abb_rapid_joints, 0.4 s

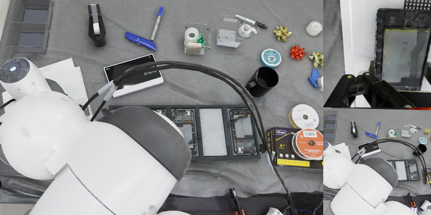R joints 56 44 -9 -106 11 148 111, 430 460 23, -2 0 -100, 95 30 -1, 76. Camera 154 182 899, 35 -7 -93, -1 -100 7
MoveAbsJ [55.6,43.8,-8.8,-105.8,11.3,148.1,110.6], vmax, fine, tool0;
g_MoveTo 75.7;

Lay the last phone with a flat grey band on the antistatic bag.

MoveAbsJ [56.9,45.3,-9.8,-103.3,10.9,147.4,112.9], vmax, fine, tool0;
g_MoveTo 36.2;
